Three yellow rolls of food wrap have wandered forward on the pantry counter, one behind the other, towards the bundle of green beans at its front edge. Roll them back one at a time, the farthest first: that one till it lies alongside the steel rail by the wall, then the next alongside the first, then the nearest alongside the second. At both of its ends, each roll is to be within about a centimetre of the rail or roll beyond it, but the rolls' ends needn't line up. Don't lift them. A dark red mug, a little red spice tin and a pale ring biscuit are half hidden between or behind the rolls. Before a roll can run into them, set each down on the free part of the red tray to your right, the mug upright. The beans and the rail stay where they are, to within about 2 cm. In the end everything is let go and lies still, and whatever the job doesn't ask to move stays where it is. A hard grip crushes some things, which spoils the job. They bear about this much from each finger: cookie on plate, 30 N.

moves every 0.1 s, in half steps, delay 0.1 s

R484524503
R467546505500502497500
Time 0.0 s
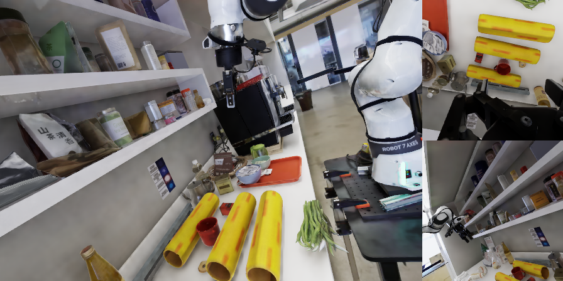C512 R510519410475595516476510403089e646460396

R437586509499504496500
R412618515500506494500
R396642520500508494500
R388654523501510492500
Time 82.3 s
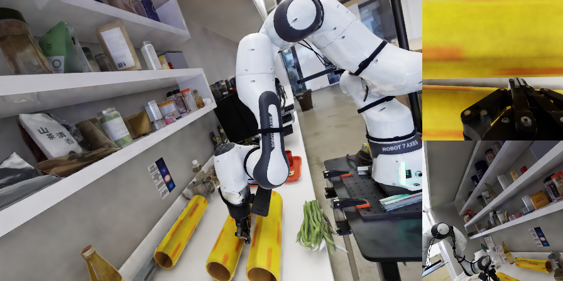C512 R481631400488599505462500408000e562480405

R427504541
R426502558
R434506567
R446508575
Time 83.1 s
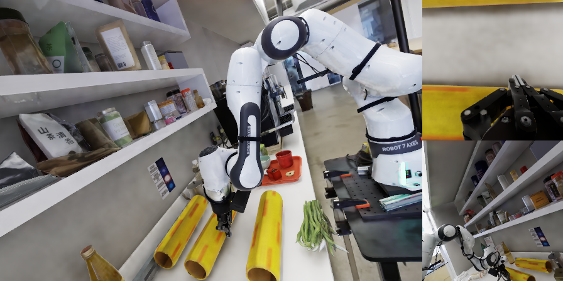C512 R465631420485599507461500408000e556487414

R469506571498500494500
R468506570498500494500
R468508570498500494500
R466508568
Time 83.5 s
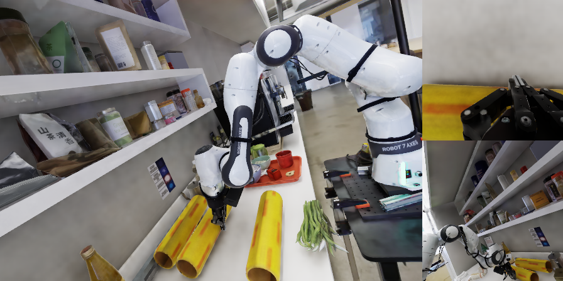C512 R460631432485599507462501408000e555490420

R464508565497500497500
R459510554502498506500
R454512542503496513500
R457514526503496513500
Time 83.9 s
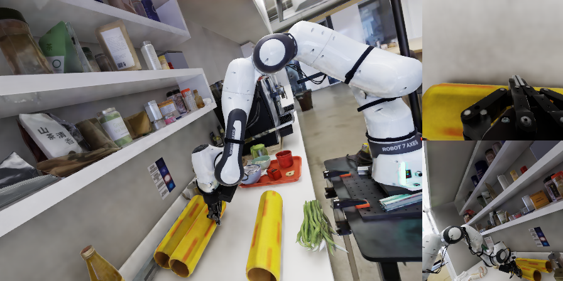C512 R456631442483598508462501407000e553493424

R456512519505496512500
R454508521505498509500
R450504524505498509500
R453500522505498509500
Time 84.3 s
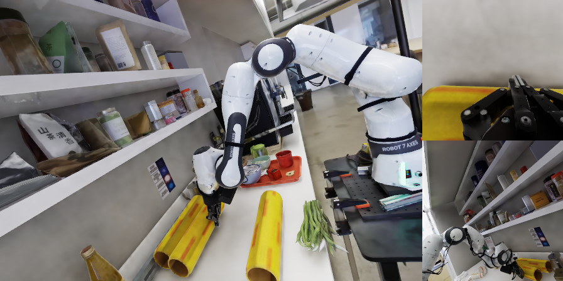C512 R454634443481598508463500407000e552495425

R460498518504498507500
R468496515504498507500
R469496513502498506500
R490496506502498506500
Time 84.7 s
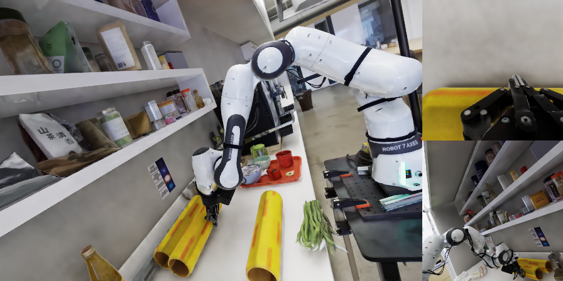C512 R452634443480598508463500407000e551496425

R507496499504500505500
R523478493502500506500
R536460487
R548422485
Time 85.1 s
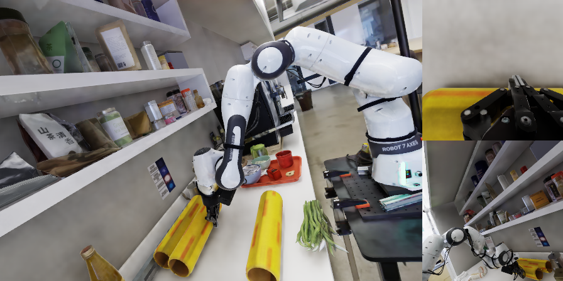C512 R452634443477597508464499407000e553494425

R557390483
R562364481
R573354477
R601374458501502492500
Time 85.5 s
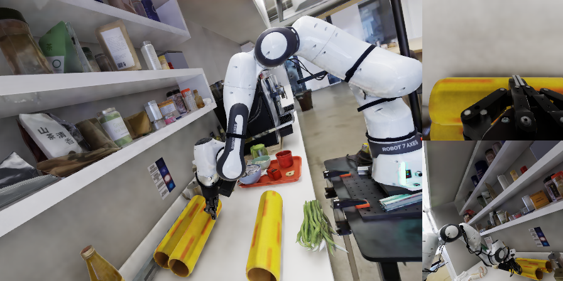C512 R455619442474596509464499407000e559485423

R627398439501502489500
R653438417498502486500
R668468404497504487500
R678488400497504487500
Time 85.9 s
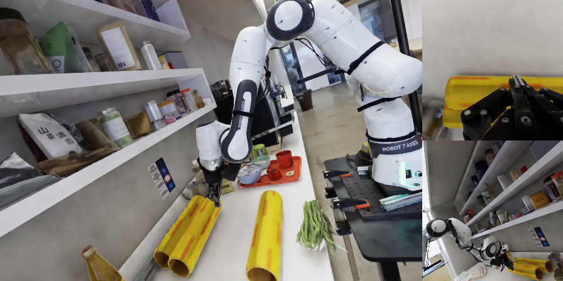C512 R469608432477597508466500406000e571473418

R676494402498504489500
R669492405498504491500
R664490409499504493500
R661488412498504494500
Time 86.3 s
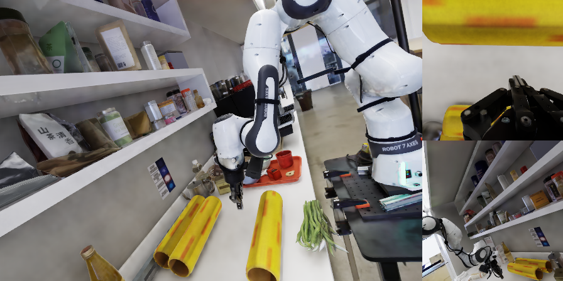C512 R491610417484598507466501406000e581466413

R660488410499506496500
R656488411499506496500
R653488411499504496500
R628486428
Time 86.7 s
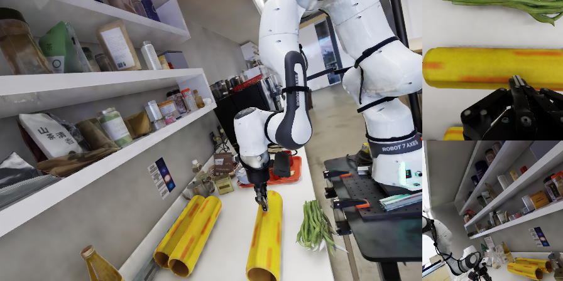C512 R511611404488599506466502406000e591461409

R602484444497504500500
R566484470
R539486487498506501500
R523488496498506501500
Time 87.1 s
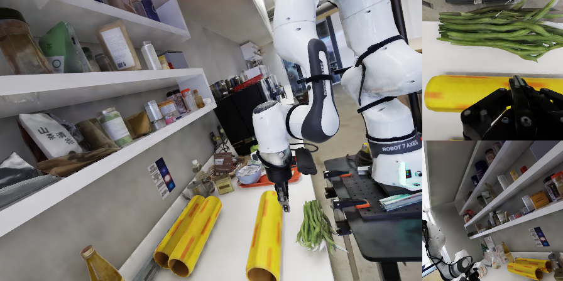C512 R522611397489599505467502406000e598458407

R513490497498506501500
R513490497498506501500
R513492497498506501500
R510492497498506501500
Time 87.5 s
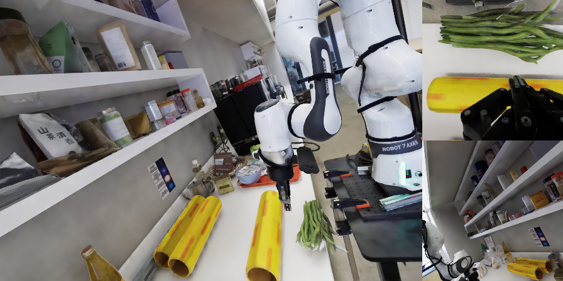C512 R523610397489599505466501406000e600458407

R507492496
R504494499
hold
hold
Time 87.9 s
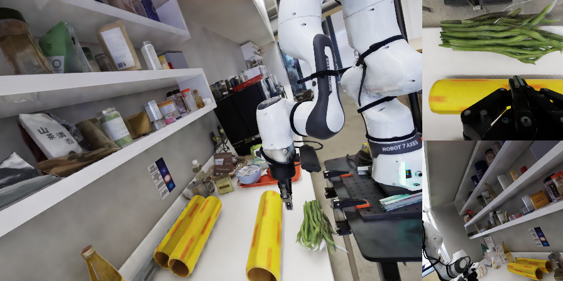C512 R524609397489599505464501407000e602457407

hold
R498504501
hold
hold
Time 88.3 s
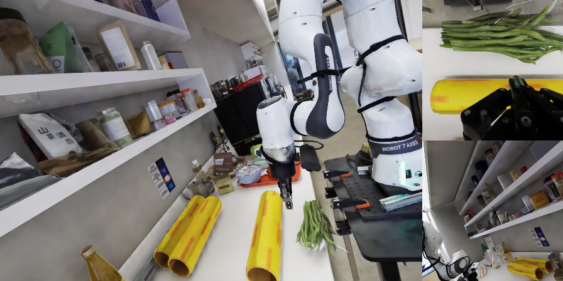C512 R525609397489599505464501407000e602457407

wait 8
R496500501
R494498500
R494498500
R496498501
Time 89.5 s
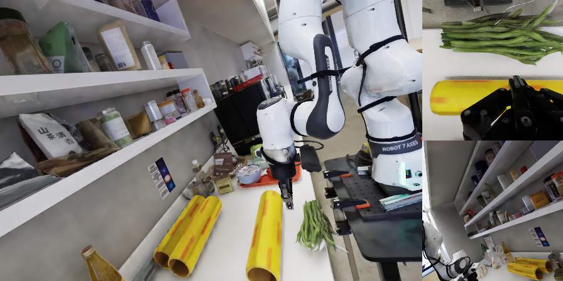C512 R524609397489599505464501407000e602457407

hold
hold
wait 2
R490520503497498505500
R480540507492498512500
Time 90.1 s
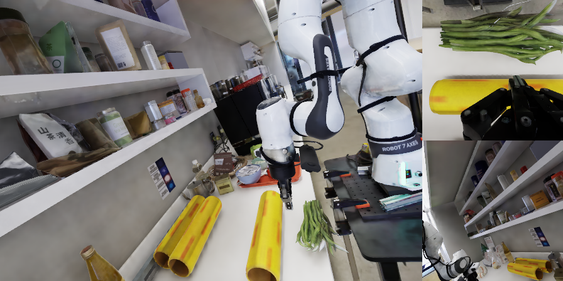C512 R524610397488599505464500407000e599458407

R472562508487498516500
R474578509486498517500
R478586508489500515500
R479586503496500514500
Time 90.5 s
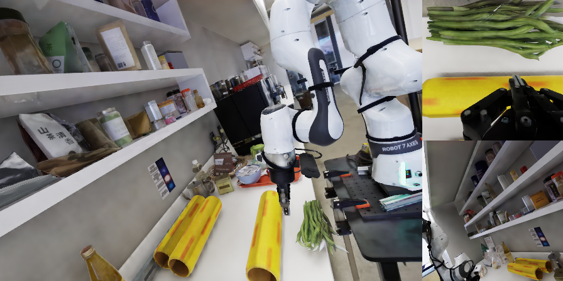C512 R520617399479598499466492406000e589462406

R475584498500500513500
R472582495505500512500
R473576499505502512500
R475568505505502512500
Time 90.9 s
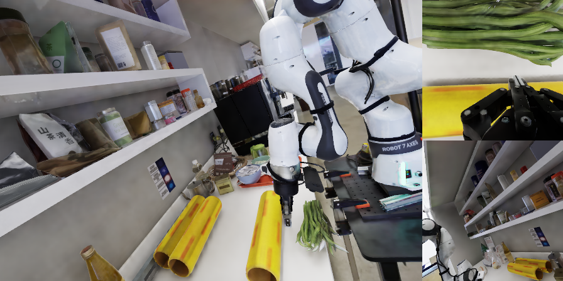C512 R518628399474597499467491406000e574470398

R464546513502502509500
R452528520502502506500
R436510526
R424500528
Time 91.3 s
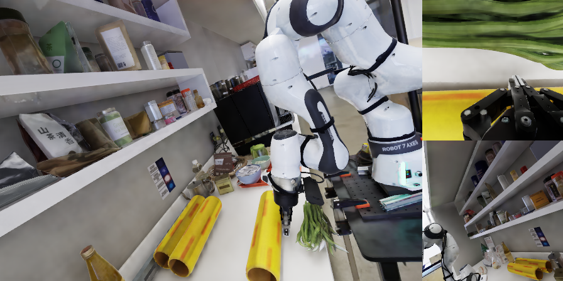C512 R513634401471596502467492406000e566478393

R420498529
R420500529
R423502527
R426502524
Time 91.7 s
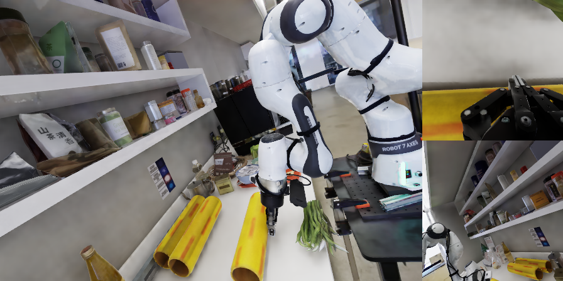C512 R501633406469595502466491406000e563479398

R426504521
R426504521
R426504521
R425504523
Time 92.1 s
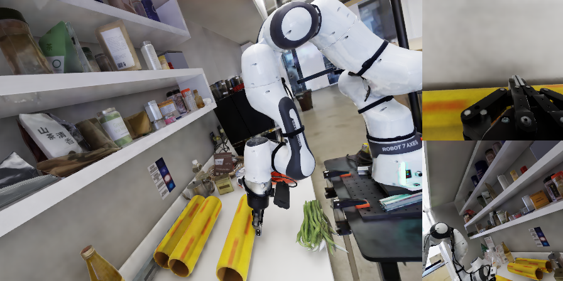C512 R490633410470595502466491406000e561481406

R423504524
R423502524
R423502524
R422502522
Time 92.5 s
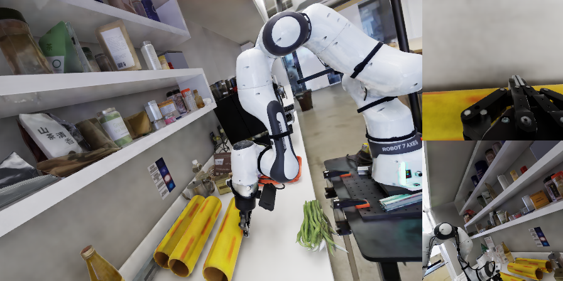C512 R479633415470595502465491407000e559483414

R428502520
R433502518
R445502513
R455502509
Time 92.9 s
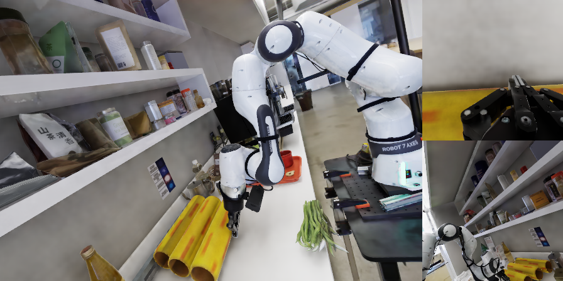C512 R469633418470595502466491407000e557487420

R466502506
R473502502
R474496501
R476494502
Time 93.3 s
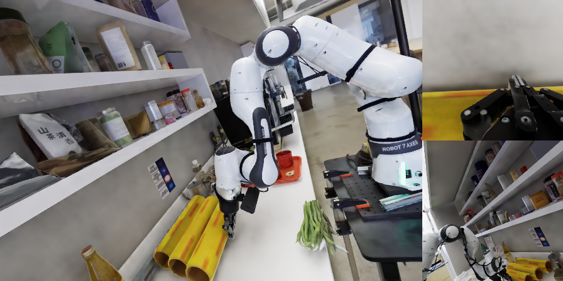C512 R467635419471596502466492406000e556489422

R493488495502500499500
R514484488504502499500
R527456485509504498500
R538428480512504495500
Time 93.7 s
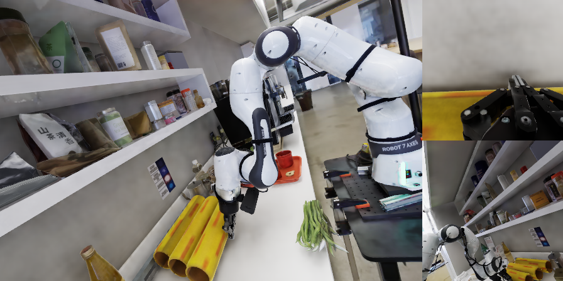C512 R467635419472596503466493406000e557487420

R549392477512506495500
R560366480513508494500
R569348485510508494540
R576342487506506492540
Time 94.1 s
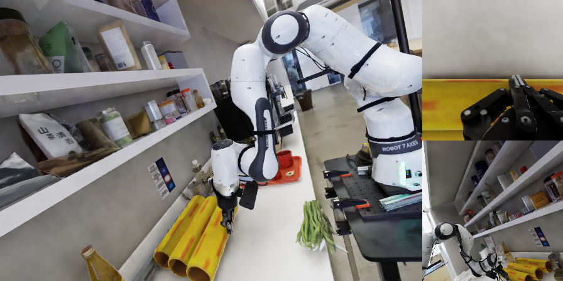C512 R469622415472596509466499406004e564479415

R588332485501504489540
R595326479496502483540
R601322479493498480540
R602322481493496477540
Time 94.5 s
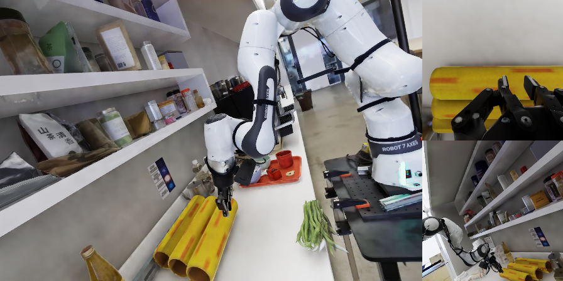C512 R476599413478597509463500407042e581466413

R591354483494496481540
R579388485494496484538
R559438489497496490528
R544474494496496493519
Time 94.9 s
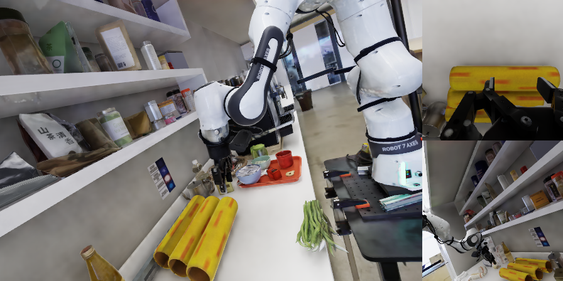C512 R484579411485599507464501407079e596459410

R534496494498498494510
R530502495496498495500
R525500495
R522498495
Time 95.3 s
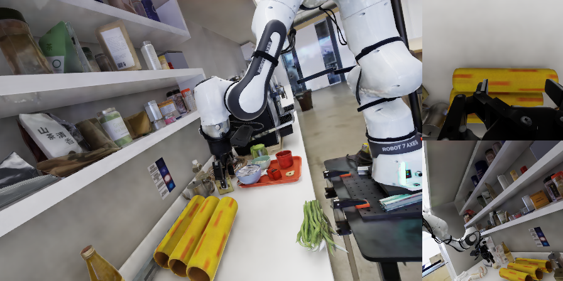C512 R486579411486599507464501407089e599458409

R520494496
R516492497
R510492499
R506494500
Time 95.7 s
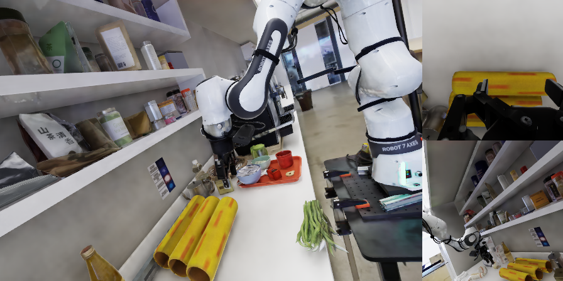C512 R488578411487599506465501406089e600458409

hold
hold
R497504500
R497504500
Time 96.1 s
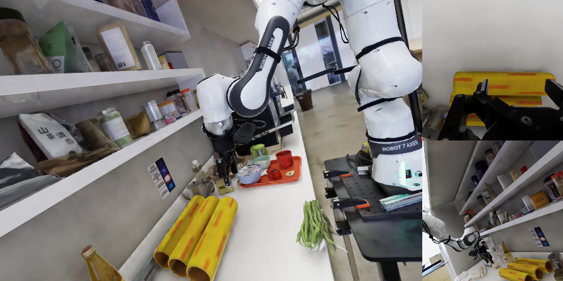C512 R489578411487599506465501406089e601457409

R496504498
R494502500
R494502500
R494502500
R494502500
R494502500
R494502500
R494502500
R494502500
R494500500
R494500500
R494498500
hold
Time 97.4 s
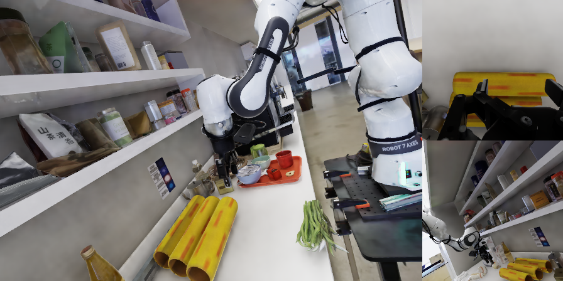C512 R488578411487599506465501406089e601458409

hold
hold
hold
hold
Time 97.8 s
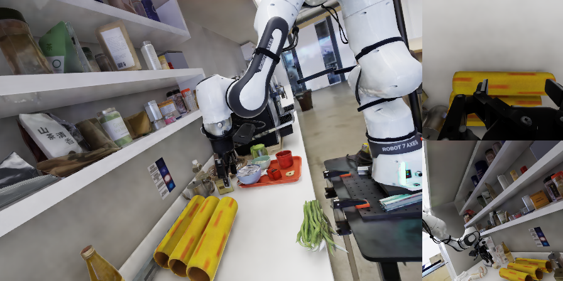C512 R488578411487599505465501406089e601458409

hold
hold
hold
hold
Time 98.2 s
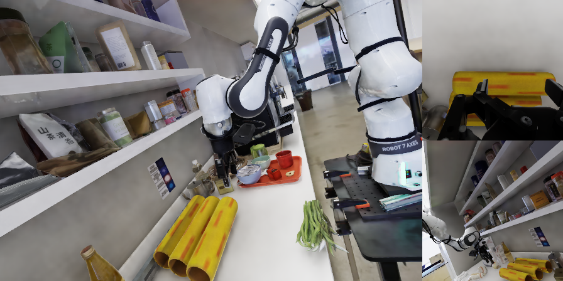C512 R488578411487599505465501406089e601458409

hold
hold
hold
hold
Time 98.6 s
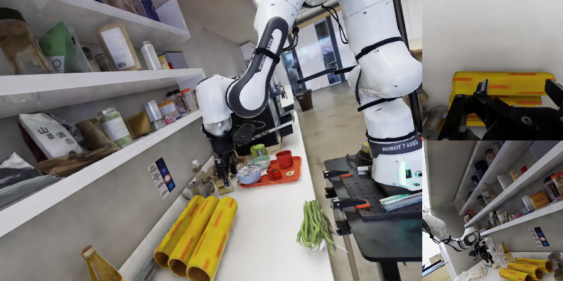C512 R488578411487599505465501406089e601458409

hold
hold
hold
hold
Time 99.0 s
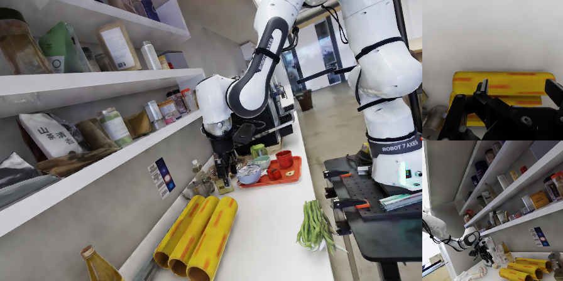C512 R488578411487599505465501406089e601458409

done
